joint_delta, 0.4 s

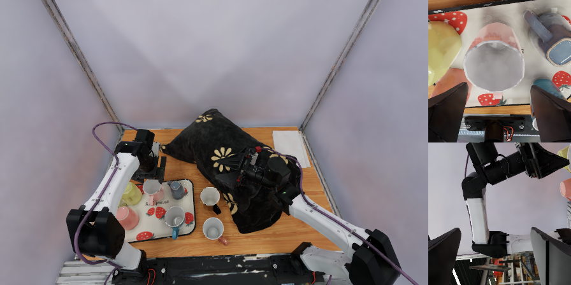R joints 32 71 45 25 -31 99, 268 -4 316, 46 89 -2, -17 7 -98, 79. L joints -6 93 86 -68 -3 -3, 311 278 163, 23 3 -97, -4 -100 -4, 74. Camera -66 33 891, 62 -3 -79, -4 -100 1

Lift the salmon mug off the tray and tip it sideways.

R500500500500500500501 L580444459423534640508
